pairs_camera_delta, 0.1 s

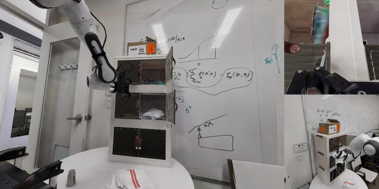R -51 -39 895, 81 9 58, -3 99 -11, 87. Camera 415, 3 -99 10

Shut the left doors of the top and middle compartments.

position x=+1 y=-5 z=+1 rotation rx=+0.4 ry=+1.5 rz=+2.2 grip=-1
